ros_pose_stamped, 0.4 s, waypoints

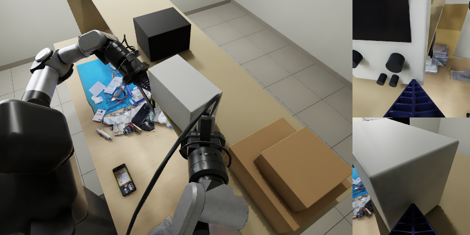R 495 -119 537, 47 83 -31, 87 -49 1, 0. L 435 130 473, 31 -90 -31, -94 -33 -1, 0. Camera 261 -369 1060, 28 48 -83, 87 -49 1
right_pose: {position: {x: 0.4946, y: -0.1186, z: 0.5368}, orientation: {x: -0.698, y: -0.409, z: -0.510, w: 0.293}}
right_gripper: {position: 0.0000}
left_pose: {position: {x: 0.4346, y: 0.1298, z: 0.4733}, orientation: {x: 0.658, y: -0.471, z: 0.480, w: 0.339}}
left_gripper: {position: 0.0000}

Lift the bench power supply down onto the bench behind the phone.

right_pose: {position: {x: 0.4943, y: -0.1088, z: 0.5377}, orientation: {x: -0.692, y: -0.417, z: -0.507, w: 0.300}}
left_pose: {position: {x: 0.4202, y: 0.1199, z: 0.4741}, orientation: {x: 0.654, y: -0.474, z: 0.477, w: 0.347}}
